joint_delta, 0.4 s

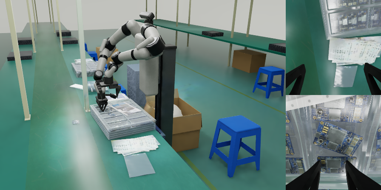R joints -49 39 -89 -92 -64 -28 -47, 349 -110 88, 0 -1 -100, -11 99 -1, 37. L joints -54 72 -74 -141 -6 58 -58, 348 177 285, -1 0 -100, -100 0 1, 89. Torso joints 680. Base. Camera 648 1681 853, -31 -89 -34, -95 32 0

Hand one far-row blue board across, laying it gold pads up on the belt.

R500497506501500497501501
